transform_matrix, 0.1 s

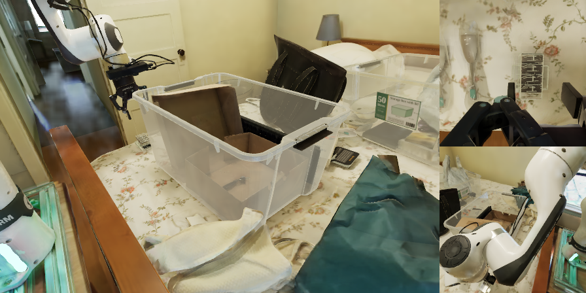R 408 411 149, 9 -25 -96, -100 -3 -9, 55. Camera 189 -557 538, 44 74 -51, 84 -54 -5
matrix: 0.008 -0.996 0.090 0.408 -0.968 -0.030 -0.249 0.411 0.251 -0.086 -0.964 0.149; gripper: 0.055

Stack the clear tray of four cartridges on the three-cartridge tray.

matrix: 0.005 -0.996 0.086 0.409 -0.965 -0.028 -0.261 0.412 0.263 -0.082 -0.961 0.162; gripper: 0.054
